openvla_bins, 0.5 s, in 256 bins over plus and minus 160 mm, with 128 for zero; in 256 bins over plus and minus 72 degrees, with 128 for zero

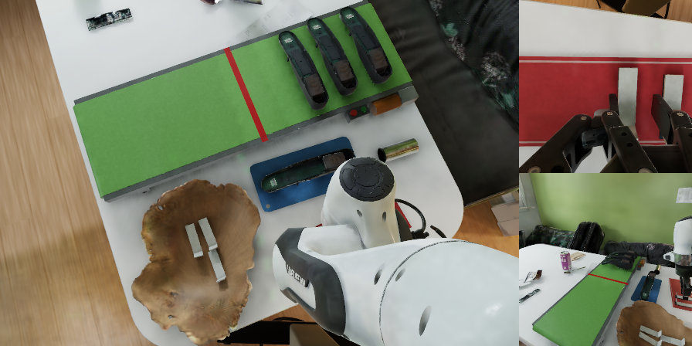R 159 145 818, 7 41 91, -89 43 -13, 38. Camera 854, 1 -24 -97

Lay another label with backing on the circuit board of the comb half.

128 128 128 128 128 128 112
